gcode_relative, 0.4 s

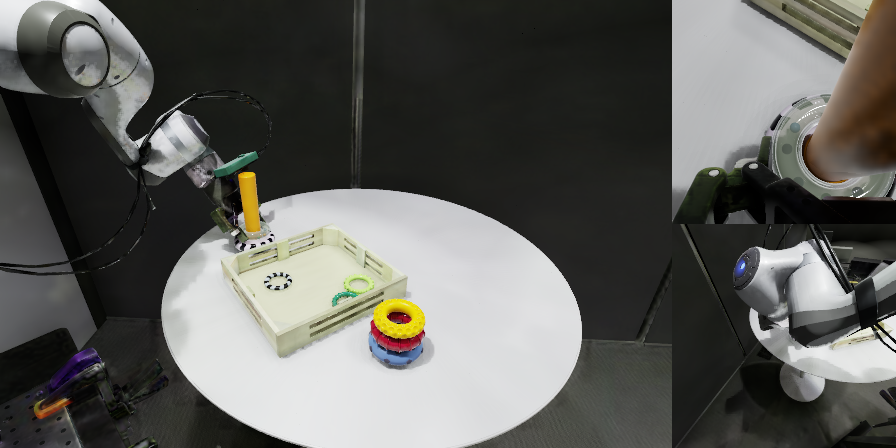R 627 274 35, 26 -57 -78, -90 -44 2, 84. Camera 187 -489 531, 60 64 -48, 72 -69 0

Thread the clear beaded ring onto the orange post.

G91 G1 X-0.3 Y-0.2 Z0.4 A0.2 B-0.4 C0.0 S44.1
